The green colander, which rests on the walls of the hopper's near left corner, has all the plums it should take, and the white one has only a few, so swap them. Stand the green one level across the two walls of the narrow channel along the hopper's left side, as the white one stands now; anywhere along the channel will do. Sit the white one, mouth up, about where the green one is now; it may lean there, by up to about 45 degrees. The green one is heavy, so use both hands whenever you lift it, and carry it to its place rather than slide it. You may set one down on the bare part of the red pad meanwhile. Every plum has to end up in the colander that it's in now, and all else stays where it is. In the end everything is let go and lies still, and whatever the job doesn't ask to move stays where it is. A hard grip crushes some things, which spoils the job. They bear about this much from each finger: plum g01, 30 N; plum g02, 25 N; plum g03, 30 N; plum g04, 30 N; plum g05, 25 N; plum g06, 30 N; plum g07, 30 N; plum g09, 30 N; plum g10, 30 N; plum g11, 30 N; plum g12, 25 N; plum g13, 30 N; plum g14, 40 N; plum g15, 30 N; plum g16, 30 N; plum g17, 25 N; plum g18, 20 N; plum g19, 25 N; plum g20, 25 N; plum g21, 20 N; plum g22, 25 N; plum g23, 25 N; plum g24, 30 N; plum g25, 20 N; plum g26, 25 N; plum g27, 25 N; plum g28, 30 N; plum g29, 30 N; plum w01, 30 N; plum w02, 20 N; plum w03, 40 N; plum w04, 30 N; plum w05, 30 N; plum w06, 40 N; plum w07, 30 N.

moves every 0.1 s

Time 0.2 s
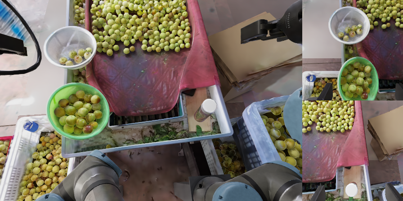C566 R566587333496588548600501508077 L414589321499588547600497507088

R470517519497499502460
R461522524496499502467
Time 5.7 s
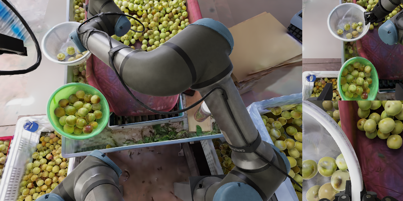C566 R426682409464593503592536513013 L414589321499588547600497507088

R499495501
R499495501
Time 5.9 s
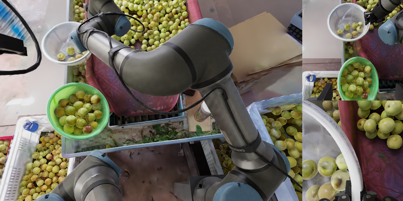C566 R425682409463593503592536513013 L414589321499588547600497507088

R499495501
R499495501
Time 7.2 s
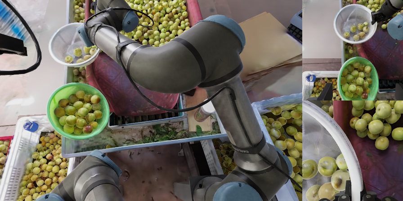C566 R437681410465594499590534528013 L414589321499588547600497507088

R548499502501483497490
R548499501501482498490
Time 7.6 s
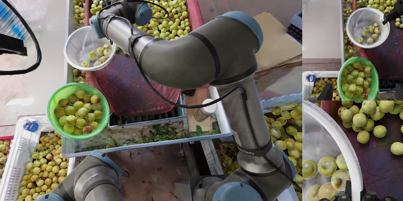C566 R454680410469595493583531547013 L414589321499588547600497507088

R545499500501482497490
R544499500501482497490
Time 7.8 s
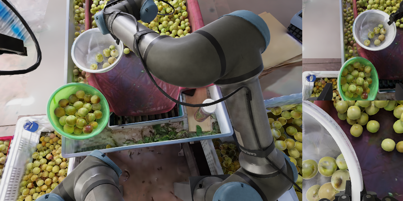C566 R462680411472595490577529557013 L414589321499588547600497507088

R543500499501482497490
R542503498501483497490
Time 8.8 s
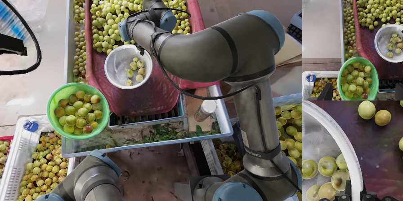C566 R489700409482597484554523581013 L414589321499588547600497507088

R507530497
R504525498
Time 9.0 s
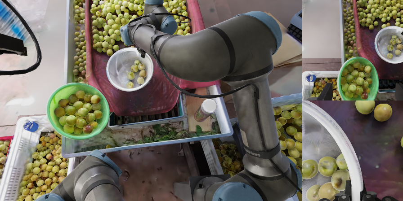C566 R490705408482597484554523581013 L414589321499588547600497507088

R502517499
R502514499
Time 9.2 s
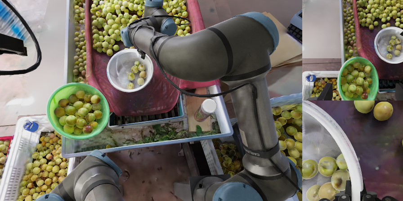C566 R490707408482597484554523581013 L414589321499588547600497507088

R502508499
R501506499
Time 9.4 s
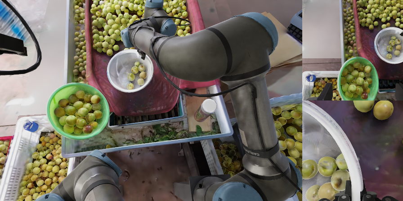C566 R490708408482597484554523581013 L414589321499588547600497507088

R501504499
R501504499
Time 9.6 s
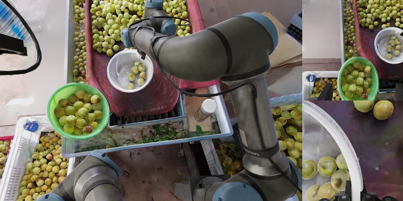C566 R490708408482597484554523581013 L414589321499588547600497507088

R501504499
R501503499
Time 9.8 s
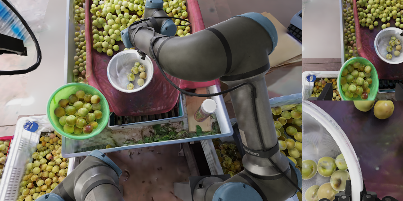C566 R491708408482597484554523581013 L414589321499588547600497507088

hold
hold
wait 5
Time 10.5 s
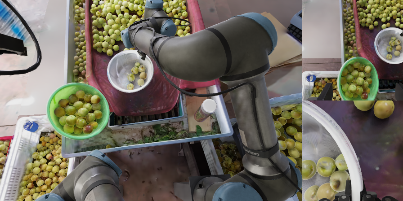C566 R491709408482597484554523581013 L414589321499588547600497507088

R500500500500499500522 L500504502499501501460
R500500500500499500522 L500508503498502501460
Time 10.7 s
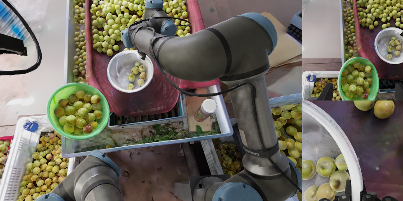C566 R491709408482597484554523581019 L414590322499589546600498507079

R500500500500500500522 L499515506495504503460
R500499501500500500511 L499519508494506503465
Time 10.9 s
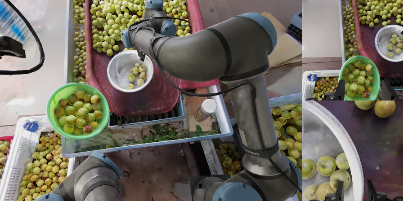C566 R491709408482597484554523581035 L414592323499590544600500504051

R501489503 L499527512492508505480
R503479504 L499531513491509505490
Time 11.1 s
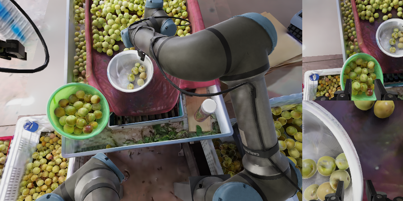C566 R491709408483597483554524581035 L413596324498591541600501500036

R506458504500501501500 L499536515489510506500
R508443504500502501500 L498538516488511506500
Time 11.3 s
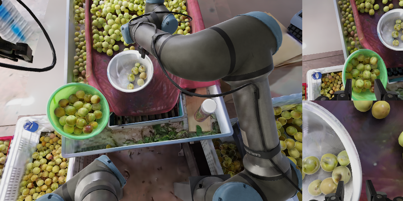C566 R492704409483597483554524581035 L413602327497594535600505494036

R501442483497511504500 L498540517487512507500
R492451462493519506500 L498540517487512507500
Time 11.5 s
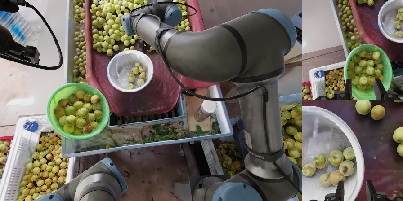C566 R493693408481597483556525579035 L412609330496596527599508487036

R482473440490526508500 L498540517487512507500
R477487435490526508500 L498540517488512507500
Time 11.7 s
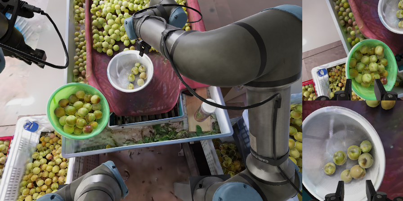C566 R490687395471594480569535563035 L412618334493598518597511476036

R474501431490527508500 L498539518488512508500
R474501431490527508500 L498539518488512508500
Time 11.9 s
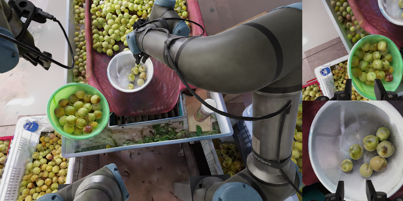C566 R487687385466592479575540552035 L412623336490599513595513470036

R474501432489527508500 L498540517488512507500
R475501431489527508500 L497539518488512507500
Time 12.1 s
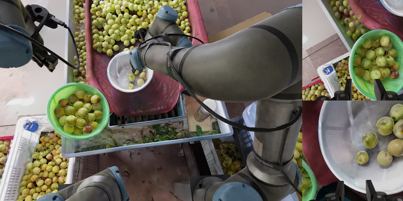C566 R482688370456587480582548531035 L411632340486599504591515460036

R475501432489527508500 L498539518488512507500
R475501431490527508500 L498539518487511508500
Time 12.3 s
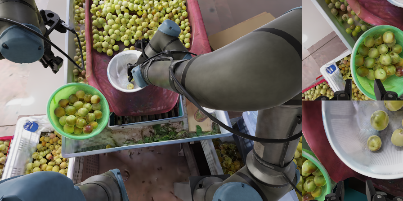C566 R478689357449584482583554514035 L410639343482598498587515453036

R475501431490526508500 L498539517487511507500
R475502431490526508500 L497539518488512507500
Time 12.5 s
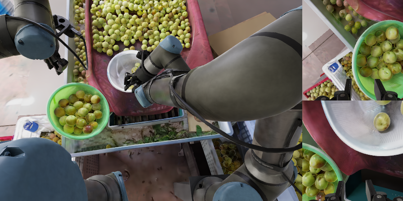C566 R474689345442580486581558496035 L410646346477597491583515446036

R475502431489527508500 L496541516489512506500
R475502431489527508500 L494544514490511506500
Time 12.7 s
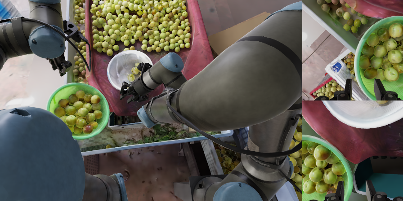C566 R469690332436576491576561479035 L409654349473595486578514439036

R476504431489527508500 L493541509492507505500
R475506431489527508500 L492538505494505504500
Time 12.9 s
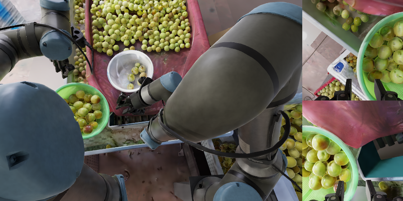C566 R465690320431573497568563462035 L408661350469594483575513435036

R470514445491522506500 L492531501496503502500
R465522458492517505500 L493527498497502501500
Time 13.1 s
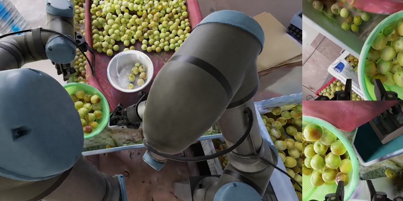C566 R460693310429570503559563450035 L406667350468593481573512433036

R470523480496508502500 L494519498
R477520490498504501500 L495514497
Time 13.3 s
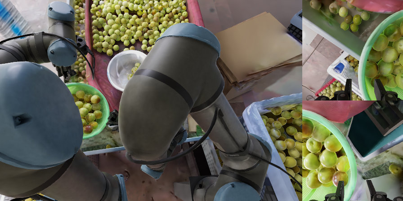C566 R456697306428569505556562445035 L406669350467593481573512433036

R489510500 L497508498
R494505500 L499504499
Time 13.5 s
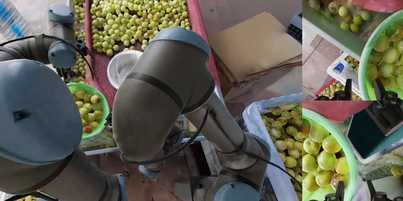C566 R453699306428569505556562445035 L405671350467593481573512433036

hold
hold
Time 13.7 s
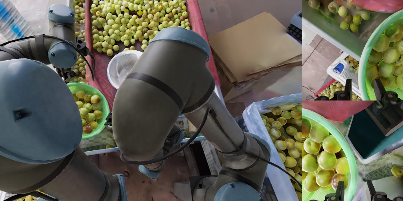C566 R453699306428569505556562445035 L405671350467593481573512433036

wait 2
R494504500500499501500 L497507497
R487509500 L494513494500500501500
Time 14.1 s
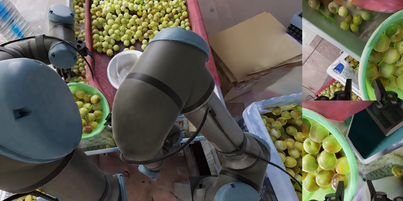C566 R452700306428569505556562445035 L404672349467593481573512433036

R478517500500498501500 L489525491
R473522500 L487530490499500502500
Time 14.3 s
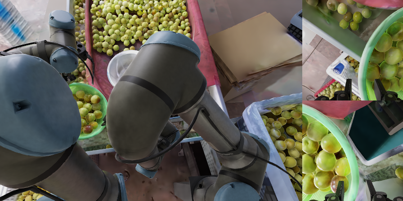C566 R449702306427569504556562445035 L403675348467592481573512433036

R476521501 L489529491
R482518501 L492523494
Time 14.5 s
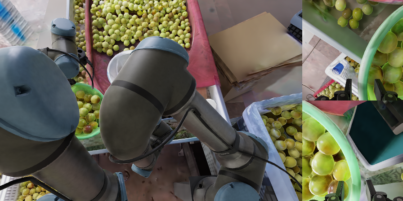C566 R443707306427569504556562446035 L401682346466592480573513432036

R488512501 L494516496
R490510500 L495513497
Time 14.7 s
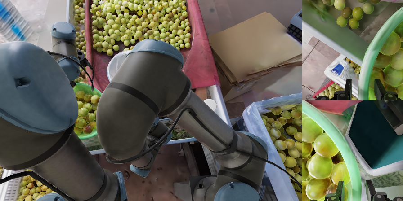C566 R441709307427569504556562446035 L400685346466592480573513432036

R494505500500500501465 L497507497500500499465
R497503500500500501465 L499505499500500499465
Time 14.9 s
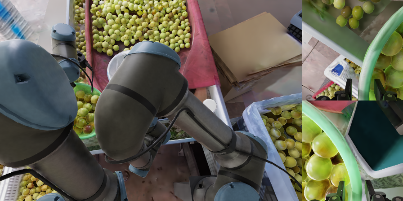C566 R440710306427568504556563446024 L399686345466592480573512432027

R499501500500500501468 L500502499500500500466
R499501500500500500485 L500501500500500500482
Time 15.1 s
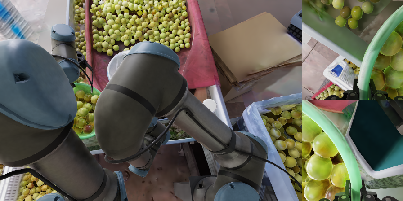C566 R440710307427568504556563446013 L399686345466592480573512432015

R500501500500500500487 L499500500500500500485
R500501500500500499487 L499500500500500500485
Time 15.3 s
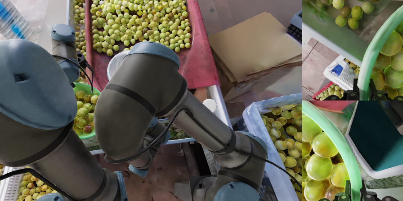C566 R440710307427568504556563446013 L399686345466592480573512432015

R500501500500500500487 L500500500500500500485
hold
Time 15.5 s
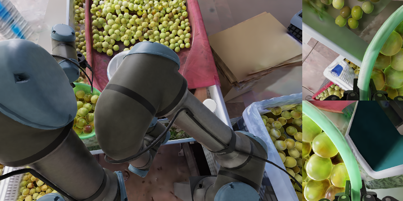C566 R440710307427568504556563446013 L399686345466592480573512432015

hold
hold
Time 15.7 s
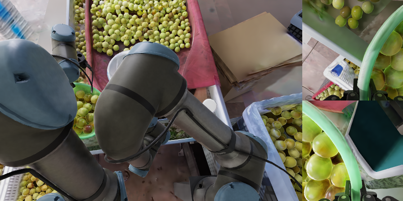C566 R440710307427568504556563446013 L399686345466592480573512432015

hold
R500494500 L500494500
R500488500 L500487500
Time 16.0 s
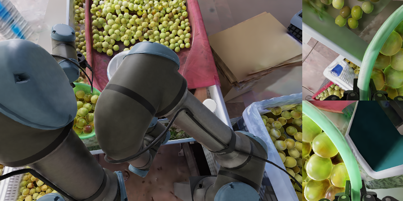C566 R440710307427568504556563446013 L399686345466592480573512432015

R500474500 L500474500
R499464500 L499465501
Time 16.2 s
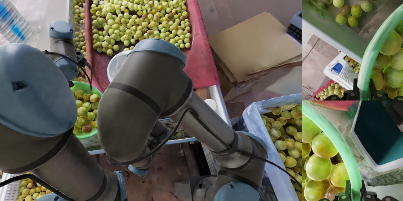C566 R440705306427568504556562446013 L399681345466592479573511432015

R499465500 L499465502
R499471500 L499472502
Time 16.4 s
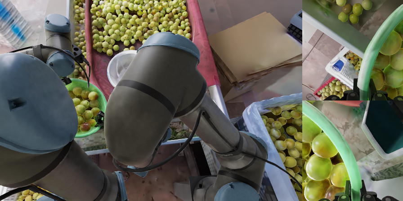C566 R440699306427568504556563446013 L399675345466592479573511432015

R499484500 L499485501
R499491500 L499492501
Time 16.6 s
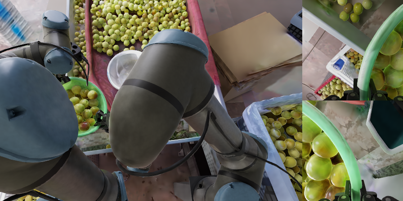C566 R440697306427568504556563446013 L399673345466592479573512432015

R499498500 L499498501
R499498500 L499498501
R499498500 L500498501
L500498501
L500498501
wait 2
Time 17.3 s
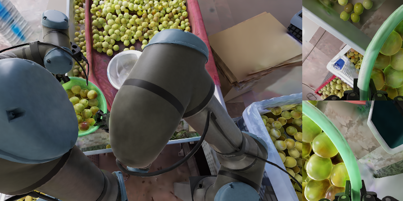C566 R440696307427568504556563446013 L399673345466592480573512432015

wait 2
R501497506501498498490 L497498505501498499490
R501493512501497497490 L495496509501497497490
